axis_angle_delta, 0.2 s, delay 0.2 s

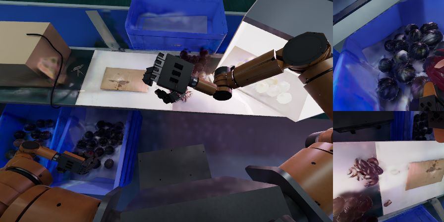R 533 74 207, 22 35 -91, -80 -47 -37, 35, tips -97 -78 145, -95 -112 145, -69 -128 147, -38 -90 42, -19 -109 35. L 314 580 -233, 60 -12 -79, -13 -99 5, 44, tips -95 72 151, -110 132 146, -78 141 146, -36 90 43, -19 109 34. Base. Head 20 45. Camera 186 69 742, 37 -6 -93, -14 -99 1

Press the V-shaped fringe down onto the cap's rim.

right position: 0.0 0.0 0.0; gripper: 3.5; thumb: -0.1 -0.1 -0.1; index: 0.0 0.0 0.0; ring: 0.0 0.0 0.0; little: 0.0 0.0 0.0
left position: 0.0 0.0 -0.4; gripper: 4.2; thumb: 0.0 0.0 0.0; index: 0.0 0.0 0.0; middle: 0.0 0.0 -0.1; ring: 0.0 0.0 0.0; little: 0.0 0.0 0.0
base: 0.0 0.0 0.0
head: 0.0 -0.1
